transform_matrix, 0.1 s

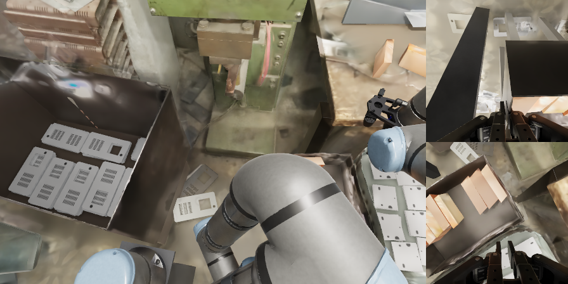R 437 -298 96, 2 4 -100, 93 -38 0, 14. L 95 -191 -98, 11 -64 -76, 99 17 0, 6. Camera 60 57 762, 45 14 -88, 18 -98 -7
right matrix: 0.377 0.926 0.016 0.437 0.925 -0.377 0.038 -0.298 0.041 0.000 -0.999 0.096; gripper: 0.014
left matrix: -0.129 0.986 0.107 0.095 0.752 0.167 -0.638 -0.191 -0.646 -0.002 -0.763 -0.098; gripper: 0.006

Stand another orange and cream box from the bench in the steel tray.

right matrix: 0.690 0.723 0.016 0.544 0.723 -0.690 0.018 -0.327 0.024 -0.001 -1.000 0.103; gripper: 0.026
left matrix: -0.129 0.986 0.106 0.094 0.752 0.167 -0.638 -0.191 -0.647 -0.002 -0.763 -0.098; gripper: 0.000
